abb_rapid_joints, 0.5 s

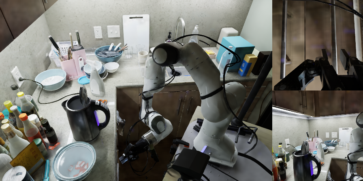R joints -19 53 22 -142 120 113 -102, 376 269 70, 44 86 -24, 23 15 96, 29. Camera 51 690 984, 39 -68 -62, -87 -49 0
MoveAbsJ [-19.5,53.2,21.7,-142.0,119.5,113.3,-101.8], vmax, fine, tool0;
g_MoveTo 29.4;

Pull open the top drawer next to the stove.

MoveAbsJ [-18.3,55.6,22.6,-138.2,119.9,112.8,-102.2], vmax, fine, tool0;
g_MoveTo 29.8;
